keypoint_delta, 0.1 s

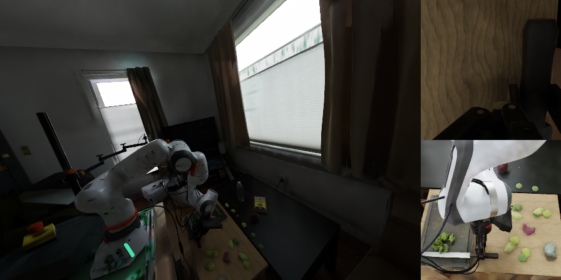R -242 824 640, -48 84 -26, -77 -54 -34, 24. Camera 885, -4 22 97, 98 18 0

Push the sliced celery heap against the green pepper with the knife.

R519501509482486492519513508
